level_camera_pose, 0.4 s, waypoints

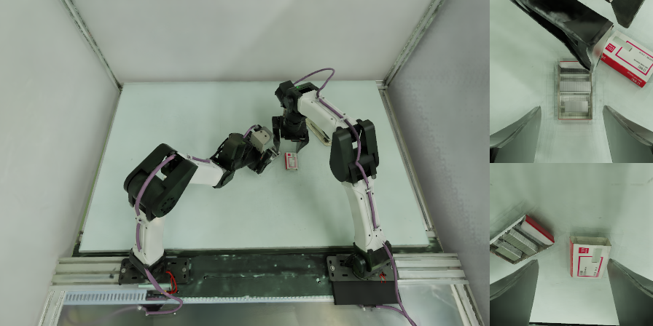R 148 825 511, -4 100 3, 100 4 1, 67. L 61 823 485, 70 41 58, 63 1 -77, 59. Camera 867, -1 88 48, 100 1 0
R537706378496600503600504501067 L515706371570541558563501423059

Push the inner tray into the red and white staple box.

R540705377500600500600500499068 L515706371571541557563500422060
